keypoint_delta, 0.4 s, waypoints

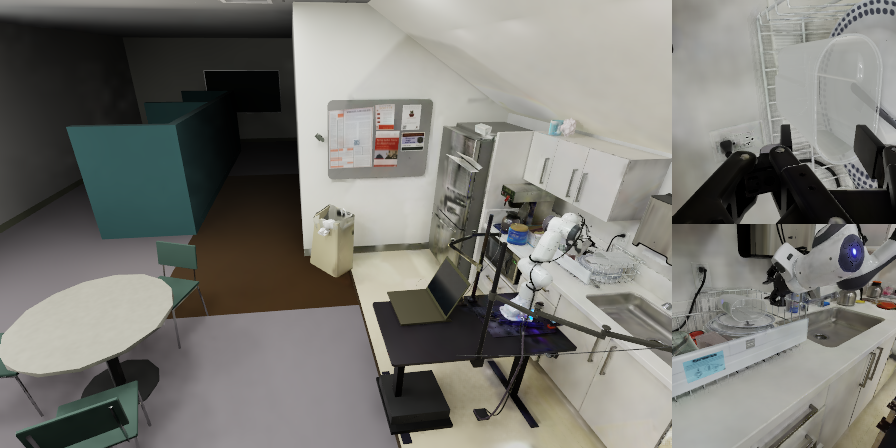R 1938 1307 2297, 93 37 0, -36 93 8, 51. Camera 1689, 0 43 90, 100 0 0

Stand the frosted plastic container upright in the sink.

R519519511499489515510484511
